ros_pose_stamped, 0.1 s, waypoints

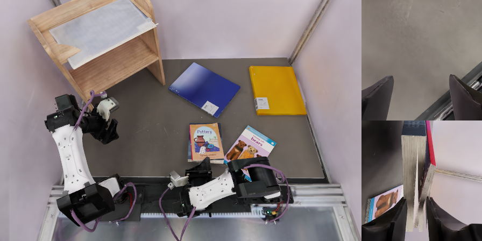R 115 -55 102, 96 3 -27, 27 1 96, 22. L 207 315 210, 45 -45 -77, -69 -72 1, 63. Camera -166 12 954, 48 4 -87, 0 -100 -4
right_pose: {position: {x: 0.1146, y: -0.0550, z: 0.1019}, orientation: {x: 0.552, y: 0.573, z: 0.434, w: 0.423}}
right_gripper: {position: 0.0217}
left_pose: {position: {x: 0.2073, y: 0.3147, z: 0.2105}, orientation: {x: 0.874, y: -0.350, z: 0.310, w: 0.131}}
left_gripper: {position: 0.0628}

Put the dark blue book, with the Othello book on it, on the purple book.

right_pose: {position: {x: 0.1225, y: -0.1196, z: 0.1049}, orientation: {x: 0.609, y: 0.534, z: 0.379, w: 0.448}}
right_gripper: {position: 0.0000}
left_pose: {position: {x: 0.2073, y: 0.3148, z: 0.2101}, orientation: {x: 0.876, y: -0.350, z: 0.306, w: 0.129}}
left_gripper: {position: 0.0627}
